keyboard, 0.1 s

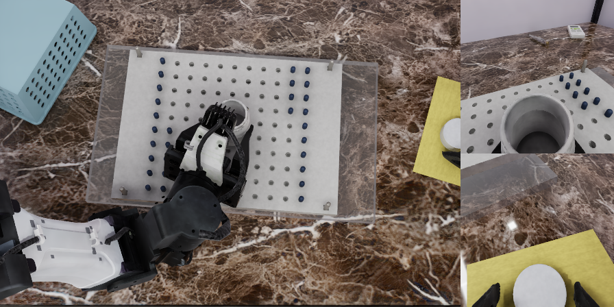R 310 856 265, -65 61 45, 58 3 81, 65. L -8 809 266, 40 26 88, 91 1 -42, 47. Camera 875, -1 96 27, 100 1 0

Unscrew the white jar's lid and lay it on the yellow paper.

L> x14
